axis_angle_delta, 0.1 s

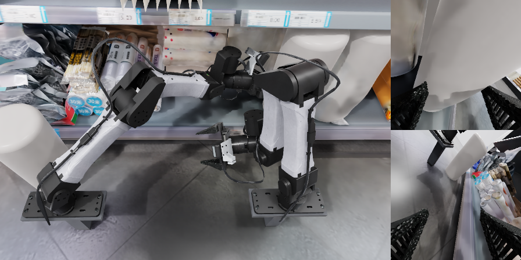R 176 -74 25, 9 95 -30, 69 16 70, 94. L 345 -308 141, 2 -99 -14, -86 -9 51, 94. Camera -252 -15 721, 58 -5 -81, -3 -100 4

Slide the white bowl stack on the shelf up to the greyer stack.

right position: 0.0 0.0 0.0; rotation: -0.43 0.91 0.00 0.1
left position: 1.0 -1.3 -0.8; rotation: 0.30 0.17 0.94 3.2
